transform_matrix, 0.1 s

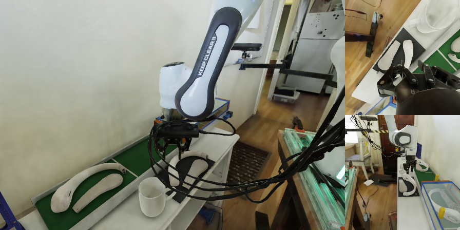R 507 86 100, 1 -1 -100, 92 40 1, 53. Camera 318 571 514, 33 -85 -42, -93 -36 0
matrix: -0.398 0.917 0.012 0.507 0.917 0.398 -0.011 0.086 -0.015 0.006 -1.000 0.100; gripper: 0.053

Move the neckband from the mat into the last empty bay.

matrix: -0.404 0.915 0.006 0.507 0.915 0.404 -0.011 0.083 -0.012 0.001 -1.000 0.096
